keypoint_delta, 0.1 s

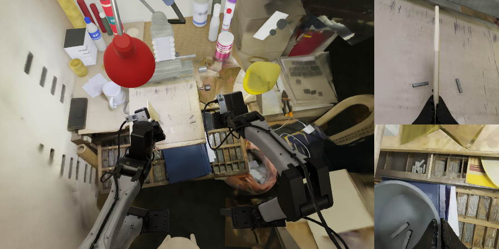R 126 749 351, -31 85 44, 94 20 28, 6. L -128 663 293, 4 55 83, 93 -33 17, 3. Camera 842, 0 92 40, 100 0 0

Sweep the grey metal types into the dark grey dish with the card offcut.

R500500500504501501494499498 L463506504517500497525497502
